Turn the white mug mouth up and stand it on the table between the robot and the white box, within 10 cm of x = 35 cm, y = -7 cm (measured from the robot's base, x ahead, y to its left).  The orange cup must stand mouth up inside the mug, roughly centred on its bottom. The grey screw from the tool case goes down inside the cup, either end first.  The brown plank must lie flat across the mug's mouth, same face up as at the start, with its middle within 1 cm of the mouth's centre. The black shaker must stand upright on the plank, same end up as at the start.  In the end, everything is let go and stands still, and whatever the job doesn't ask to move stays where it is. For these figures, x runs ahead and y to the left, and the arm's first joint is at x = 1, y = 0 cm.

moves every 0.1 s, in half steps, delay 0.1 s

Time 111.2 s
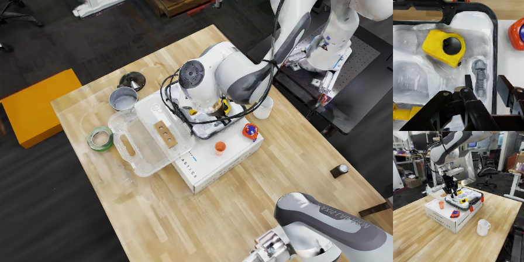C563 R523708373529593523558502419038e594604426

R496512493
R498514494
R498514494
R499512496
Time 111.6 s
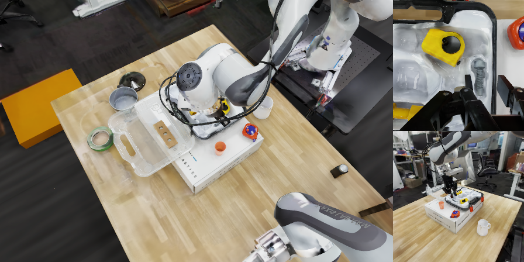C563 R523708372531592524558502419038e592606425

R499506496
hold
hold
R502496499
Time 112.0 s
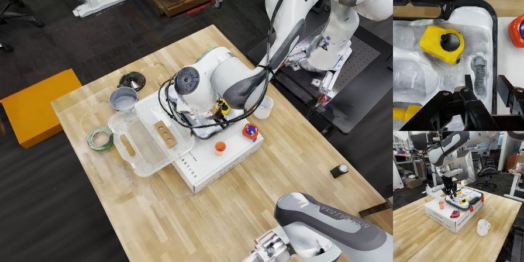C563 R522710371532592524558501419038e591608424

R502496501
hold
hold
hold
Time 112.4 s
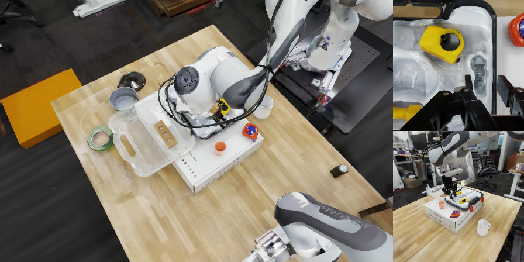C563 R522710371532592524558502418038e591608424

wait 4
R503498503
R501498504
R501498504
R501498504
R501498504
R501500504
R501500504
hold
hold
hold
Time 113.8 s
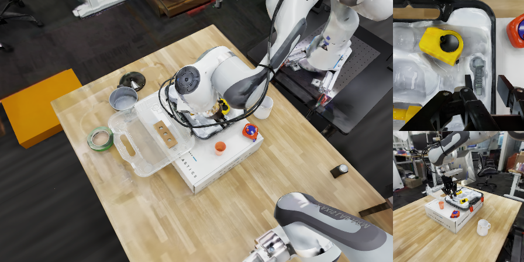C563 R522709371532592524558502418038e592608424

hold
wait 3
R498510499498498501490
R496518501498496501490
R496522499496496501489
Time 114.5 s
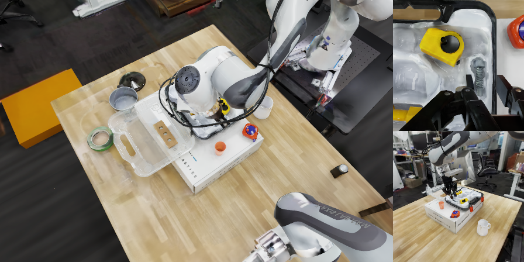C563 R523709372532592525558502418031e592607424

R493526498496496501500
R491526497496496501500
R491526497496496501500
R488528495496496501500
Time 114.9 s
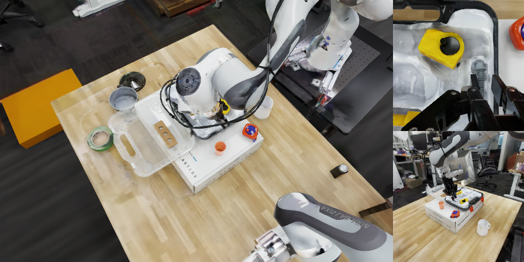C563 R523711372532591525558502418024e592607424

R488530493496496501500
R488530493496496501500
R485530492496496501500
R485526492496496501500
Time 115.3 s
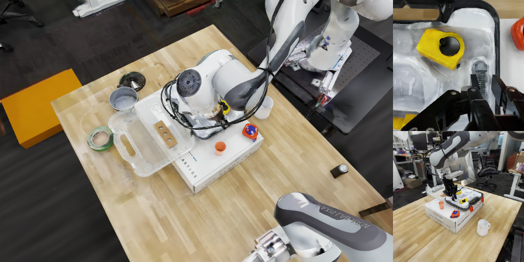C563 R524713373532591525558502418024e592608424

R485522492496496501500
R485520492496496501500
R485518492496496501500
R485518492496496501500
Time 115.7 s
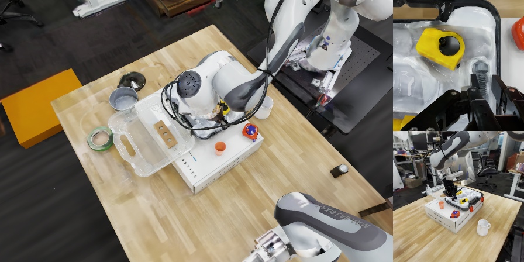C563 R524714373532591525558502418024e591608424

R488516493
R490512495496496501476
R490512495498498501476
R492512494498498501480
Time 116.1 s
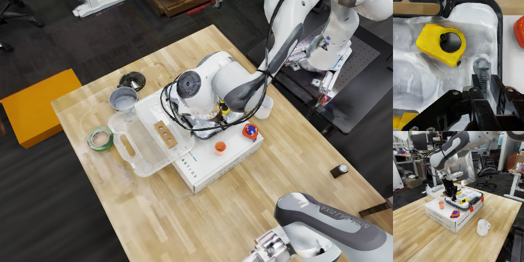C563 R523715372531592524559501419016e591608424

R496512493498500501489
R496512493
R499512496
R499510496
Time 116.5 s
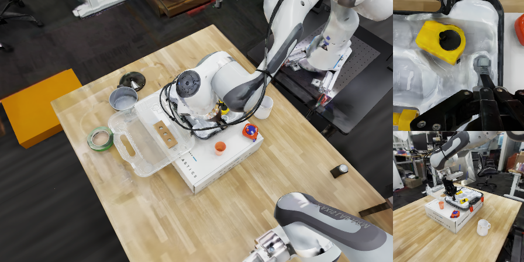C563 R522715372531592524559501419000e591609424

R499510496
R499510496
R499510496
R499510496
R499510496
R499504496
R499498498
R499492496
R496486495
R494480493
R494476493
R494470493
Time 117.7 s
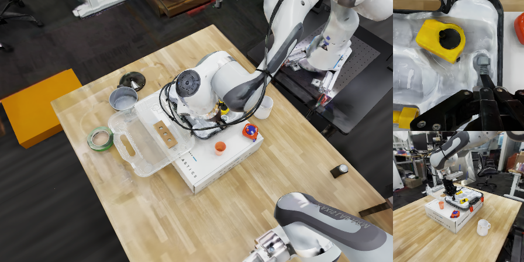C563 R521714372530592523559501419000e591609424

R497464497
R499462498
R502460501
R505466503
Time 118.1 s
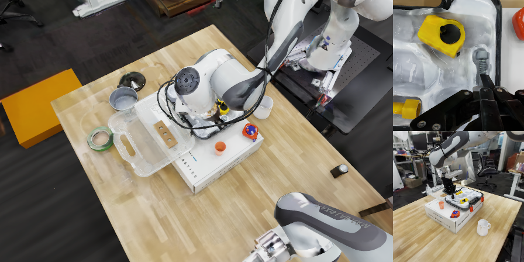C563 R520712370529593522559501419000e591609424

R507472504
R509476503503500495500
R509478503503500495500
R509478503
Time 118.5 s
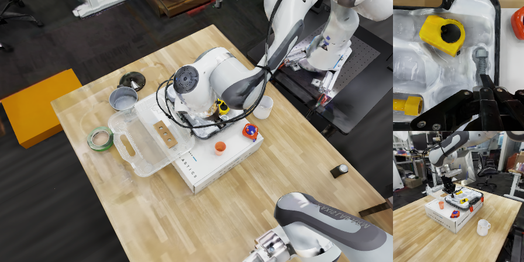C563 R519711370529593522559501419000e591609424

R510480505
R506482505
R504488505
R503492503
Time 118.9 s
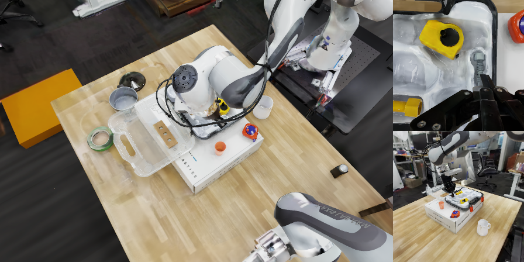C563 R520709370531592523559500419000e591609425

R502498501
hold
hold
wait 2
R503498503496500507514
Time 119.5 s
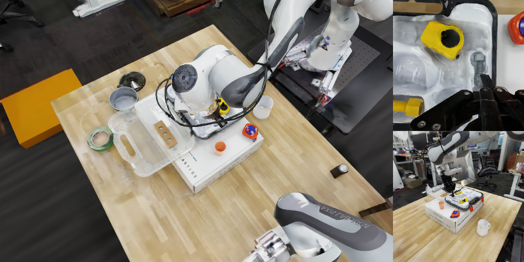C563 R520708371531592523559500420000e591608425

R506498505492500515500
R511496507482502524506
R519494513478502532500
R527492519476502537504
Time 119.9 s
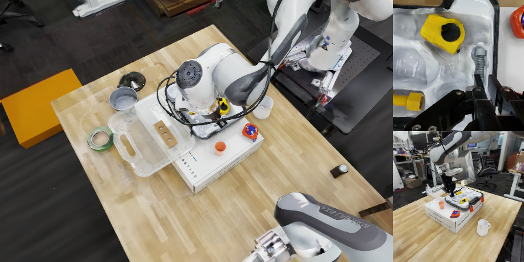C563 R519709370525595519560501420012e593604427

R533490526474502537506
R538488530472502540510
R539488532470502540500
R538488535470502540511
